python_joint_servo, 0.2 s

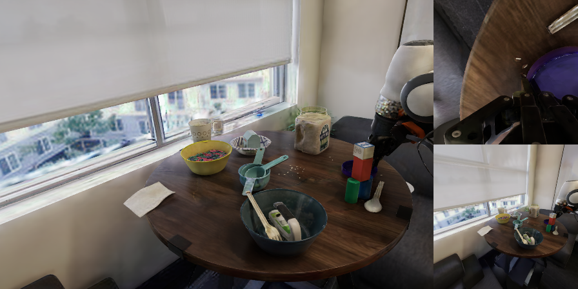R joints 25 -9 -45 -137 -14 142 20, 499 -188 29, 18 -10 -98, 50 87 1, 4. Camera 292 604 423, 69 -61 -39, -69 -72 -9
arm.servo_j([0.443, -0.151, -0.793, -2.386, -0.236, 2.475, 0.353])
arm.gripper.move(0.004)

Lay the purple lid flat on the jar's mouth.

arm.servo_j([0.426, -0.214, -0.759, -2.331, -0.279, 2.358, 0.378])
arm.gripper.move(0.000)
